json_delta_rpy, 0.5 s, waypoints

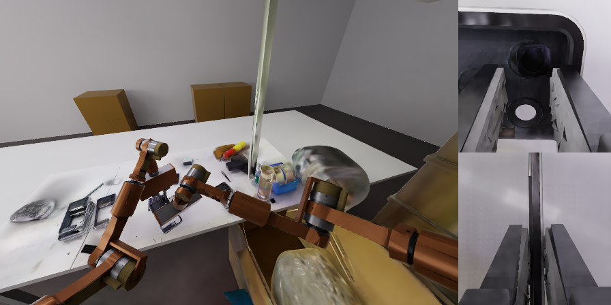R 737 221 93, 39 35 -85, 67 -74 0, 4. L 799 299 98, 0 1 -100, 69 -72 -1, 13. Base. Camera 368 0 648, 82 0 -57, 0 -100 0

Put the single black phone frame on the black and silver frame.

{"right": {"position": {"x": 0.4, "y": -1.9, "z": -2.5}, "rotation": {"roll": -0.3, "pitch": -0.1, "yaw": 0.0}, "grip": 0.00}, "left": {"position": {"x": -61.3, "y": 9.0, "z": 14.9}, "rotation": {"roll": -0.1, "pitch": -0.2, "yaw": -0.5}, "grip": 0.24}}
